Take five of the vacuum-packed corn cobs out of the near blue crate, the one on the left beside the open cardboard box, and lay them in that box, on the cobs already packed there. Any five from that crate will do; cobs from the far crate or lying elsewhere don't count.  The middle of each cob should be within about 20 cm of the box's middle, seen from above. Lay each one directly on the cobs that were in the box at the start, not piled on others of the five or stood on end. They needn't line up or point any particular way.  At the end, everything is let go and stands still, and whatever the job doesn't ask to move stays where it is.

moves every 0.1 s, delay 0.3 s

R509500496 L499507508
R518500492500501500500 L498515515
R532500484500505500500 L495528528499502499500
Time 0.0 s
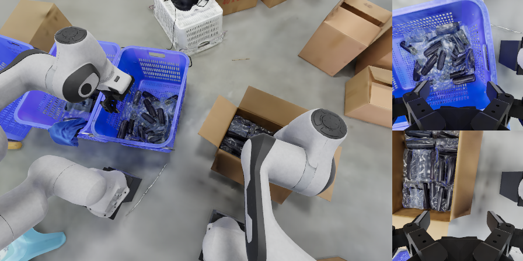C571 R565667283501600502465502406085e523583171 L425666339498600501463500407085e382582229

R539500480500509500500 L494535535499504498500
R543500473500515500500 L493541542498508496500
R544500469500519500500 L494544545497512495500
R542500466499521499500 L495546545495514494500
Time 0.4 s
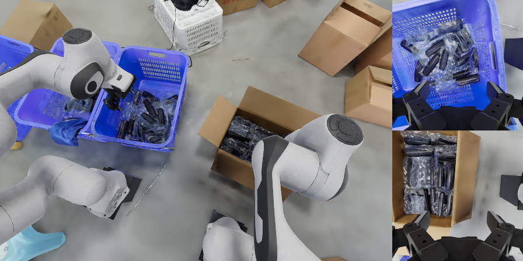C571 R574667279501600502459502409085e522583172 L424674346499600500461500408085e385579238

R539500464499521499500 L497546544494515493500
R535500462499521500500 L498546542494515493491
R534499460500522500500 L497547542494515494491
R531499457500522500500 L497549540494515494489
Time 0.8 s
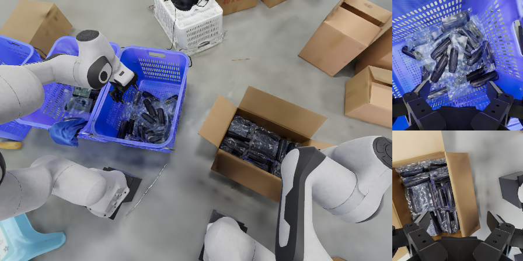C571 R593667266501600501435502424085e518584173 L421693363506600494445498416085e392575264

R528500456500521500500 L498550539494515494495
R524500453499521500500 L497552535493514495492
R522500452499521500500 L498554532492514495495
R518499450499520500500 L502557525493512496494
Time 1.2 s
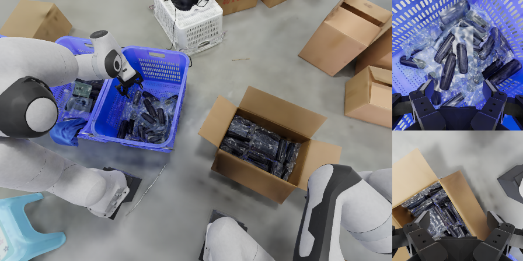C571 R607667250502600501414502450085e513584175 L419714379512598484428497431072e402582293

R516500447500520500500 L503559520495510497500
R511500453500513499500 L504550507498505498500
R507500461499506499500 L505541500
R502500477 L503525496
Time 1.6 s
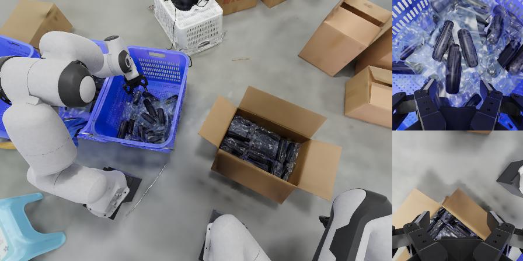C571 R616667229501600500402501479085e508585177 L418737390513595472416496447065e407598317

R501501484 L503516496
R501500493 L502506499
R500500497
hold
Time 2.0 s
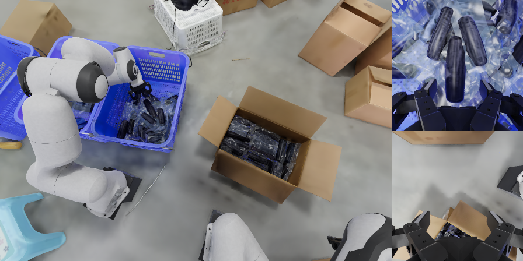C571 R619667215502600500401502489085e504586178 L419753390513595471414496449065e409608325

hold
hold
hold
L502511501499501500500
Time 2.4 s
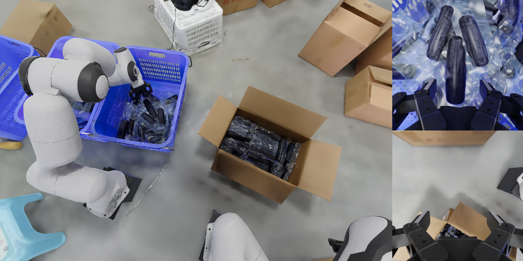C571 R619667214502600500401502488085e504586178 L419753390513595471414496449065e409609326

L503523502
L504533499
L504533496500501500500
L504527493
L504524494
L502518496
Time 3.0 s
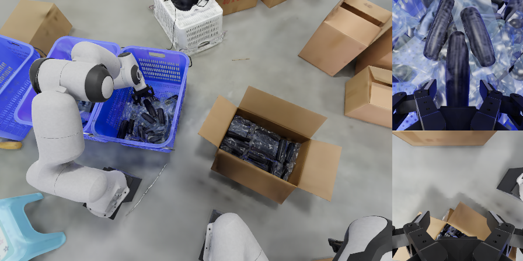C571 R619667214502600499401502488085e504586178 L421763389513594469414496450065e410615329

L501512498
L500504501500500500460
L500501501500500500460
L500501500500500500460
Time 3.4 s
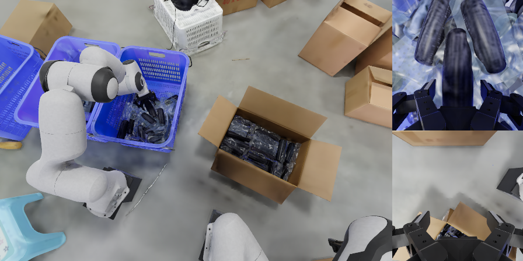C571 R619667214502600499401502488085e504586178 L422772387513594469413496450065e411620332

L500501500500500500460
L500501500500500500460
L500501500500500500460
L500501500500500500460
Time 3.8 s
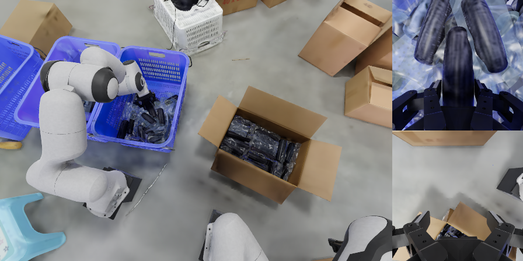C571 R619667214502600499401502488085e504586178 L422772387513594470413496450046e411621332

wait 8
L500490500
L500478500
L501456499
L500442498
L503433496
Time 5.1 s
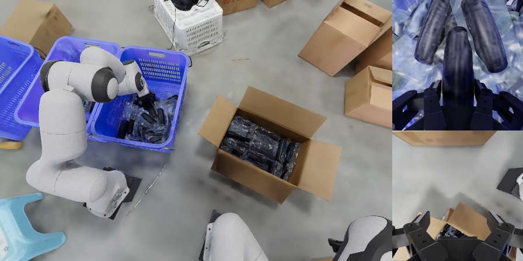C571 R619667214502600499401502488085e504586178 L422771387513594470413496450046e410619331

L508431494500499500490
L517432491500496499490
L522433489500495499490
L531440486499493499490
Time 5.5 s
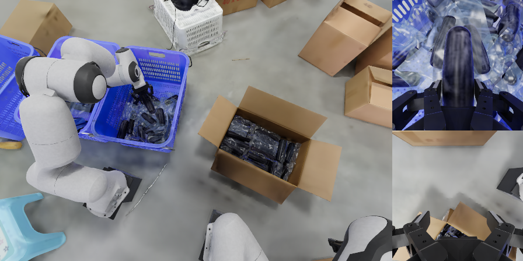C571 R619667214502600499401502488085e504586178 L424748387514594470413497450046e409605322

L538444484499492498490
L546452481500491497490
L550456479501490497490
L555464477501490497490
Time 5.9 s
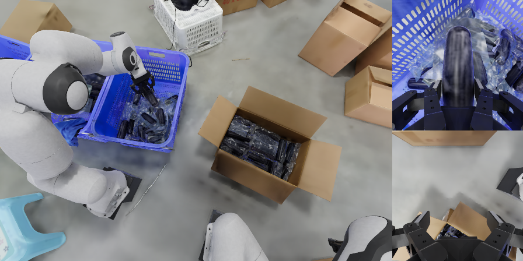C571 R619667214502600499401502488085e504586178 L435722383519594471418499443046e407591307

L559470478501490497490
L560478478501489497490
L561482477501489497490
L562486476501490497490
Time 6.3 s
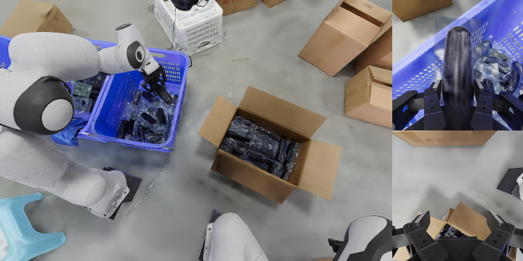C571 R619667214502600499401502488085e504586178 L457705376527593475427503432046e408583295

L563489476501490497490
L564495477501490497490
L564498477502490497490
L565502478502489497490
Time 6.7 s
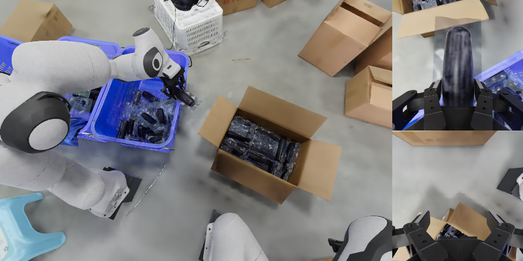C571 R619667214502600499401502488085e504586178 L483698367534592481438507422046e411582289

L565503479502489497490
L564505479502490497490
L564507479502490497490
L564510479502490497490
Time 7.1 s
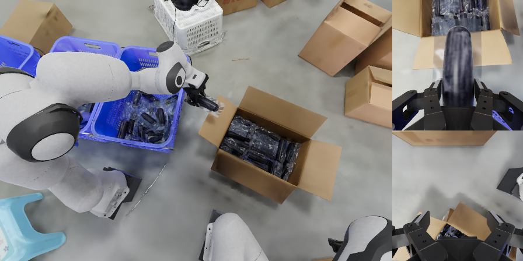C571 R619667214502600499401502488085e504586178 L511698357540591489451511413046e418583288

L564512479502490497490
L563515481503490498490
L562516481503490498490
L562518481503490498490
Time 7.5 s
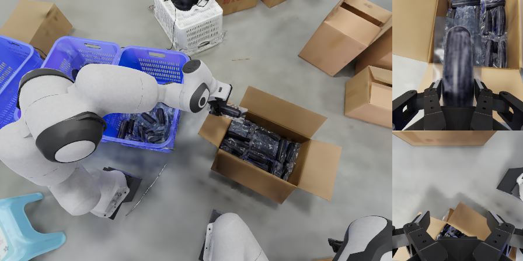C571 R619667214502600499401502488085e504586178 L538702348545589497465515408046e430589290

L562519482503490498490
L561523483504491499490
L562524483504492499490
L560528483503493499490
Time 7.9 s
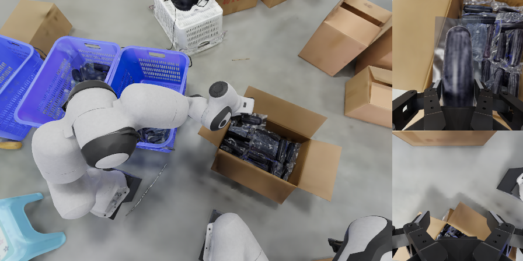C571 R619667214502600499401502488085e504586178 L563711339548587506479518404046e447601288

L558531485502494499490
L552538487501496499490
L548543488
L529543494
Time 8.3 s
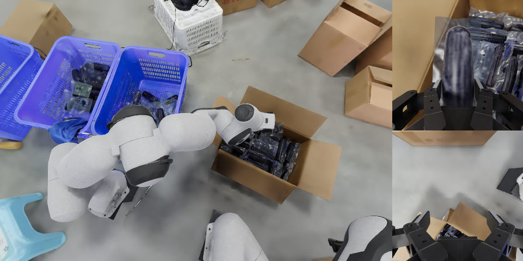C571 R619667214502600499401502488085e504586178 L588723330549586515490522403046e464621281

L514539500
L503523504
L503512502
L504501498
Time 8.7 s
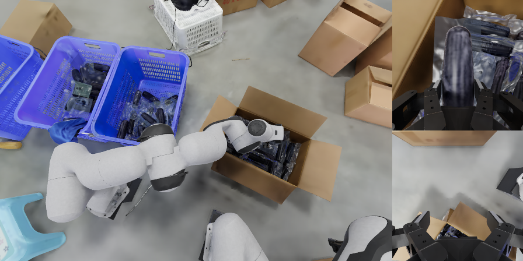C571 R619667214502600499401502488085e504586178 L602743326549586516493522403046e473647278

L503497498
L502495500
L502496500
L501496500
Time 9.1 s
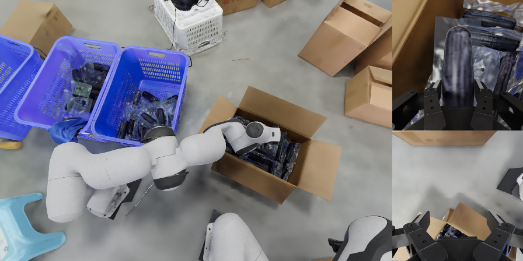C571 R619667214502600499401502488085e504586178 L603749326549586516493522403046e474654279

L501496500
L501497500
hold
hold
hold
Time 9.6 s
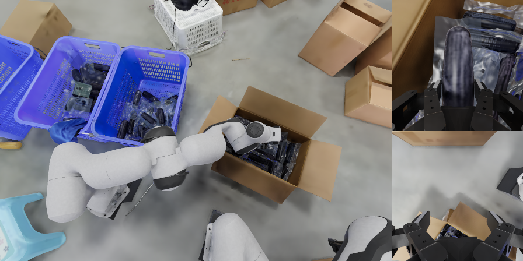C571 R619667214502600499401502488085e504586178 L603748326549586516493523403046e474654279

L500502500
L500506500
L500507500
L501507500
L502506501
L501504501
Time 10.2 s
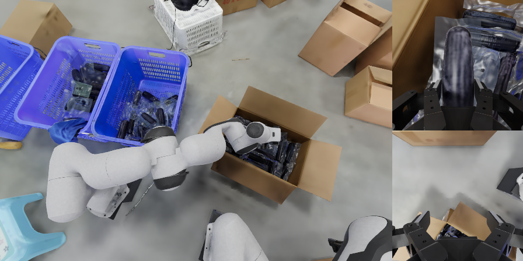C571 R619667214502600499401502488085e504586178 L603750326549586516493523403046e474654279

L501504501
L501503501
L501505500
L500507501
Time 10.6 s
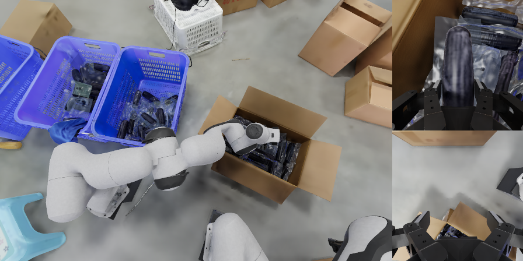C571 R619667214502600499401502488085e504586178 L603752326549586517493523403046e474657279

L501506501
L501505501
L501506500
L501506500
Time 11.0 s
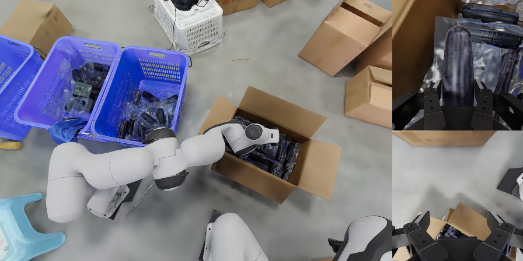C571 R619667214502600499401502488085e504586178 L603754326548586517493523403046e473658279

L501505501
L501505501
L500506501
L501506500
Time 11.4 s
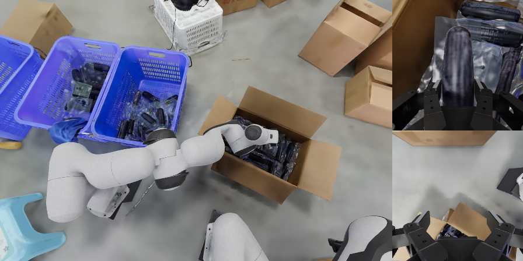C571 R619667214502600499401502488085e504586178 L603756326549586517493523403046e473661280

L501506500
L501505501
L501505501
L501506501
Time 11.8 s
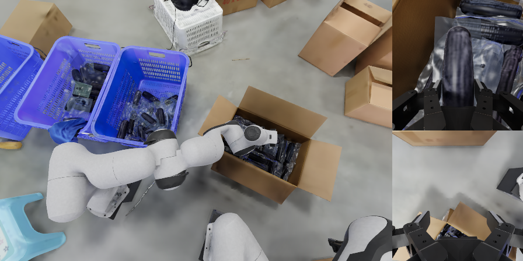C571 R619667214502600499401502488085e504586178 L603758326549586517493523403046e473663280

L500507500
L499509500
L500500500
hold
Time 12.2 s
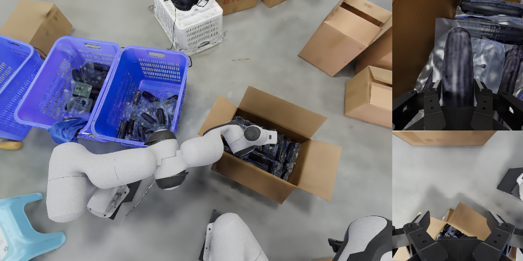C571 R619667214502600499401502488085e504586178 L603760326549586517493523403046e473665280

L499500500
hold
hold
hold
hold
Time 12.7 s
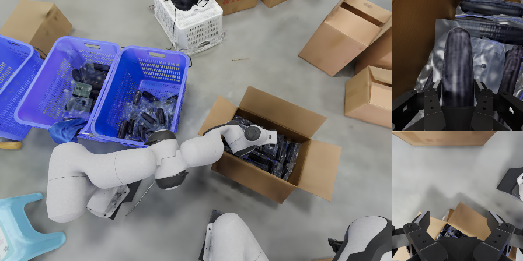C571 R619667214502600499401502488085e504586178 L603760327549586517493523403046e473666280

L500500499500500500514
L500500500500500500514
L500500500500500500514
L499501500500500500508
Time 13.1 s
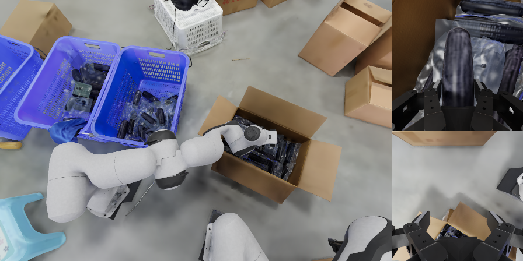C571 R619667214502600499401502488085e504586178 L603760326549586517493523403046e473665280

hold
hold
hold
hold
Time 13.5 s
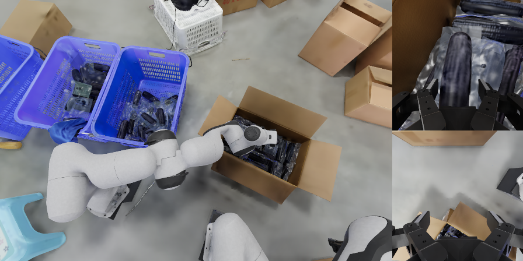C571 R619667214502600499401502488085e504586178 L603760326549586517493523403060e473665280

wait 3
L500489500
L500477500
L499458500
L497449500
L484445506500501501500
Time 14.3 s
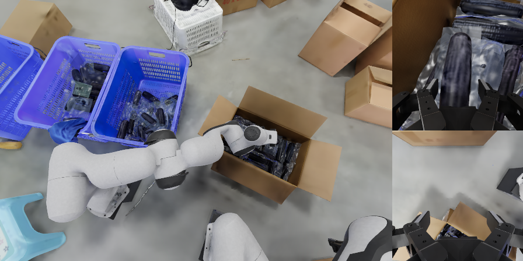C571 R619667214502600499401502488085e504586178 L603757327549586517493523403060e473662280

L472445512500502501500
L457452518499504501500
L451458520499506500500
L445467522499509500500
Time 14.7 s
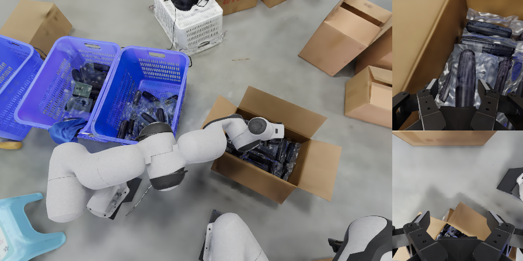C571 R619667214502600499401502488085e504586178 L601736328549586516492523403060e471641280

L443470524499511500500
L442474524498512501500
L442477525498513501500
L441481524498514502500
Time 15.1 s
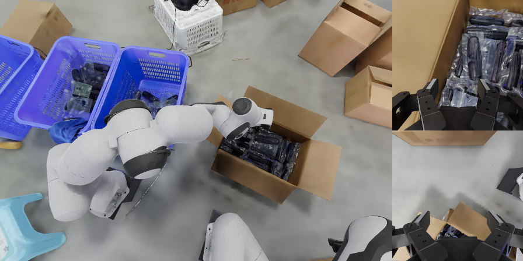C571 R619667214502600499401502488085e504586178 L581719336549586511481523405060e459615287

L440483524498514501500
L439485524499513501500
L439487524499513501500
L439490523499513501500
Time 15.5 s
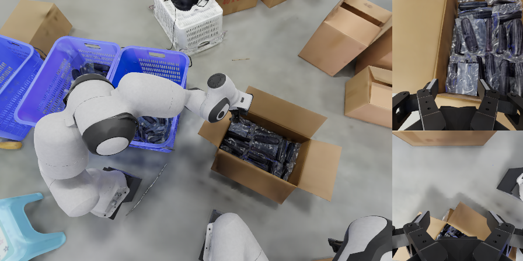C571 R619667214502600499401502488085e504586178 L556709347548588499462520410060e440600297

L439490524498514501500
L438493524499513501500
L438495524499513502500
L440498523499513501500
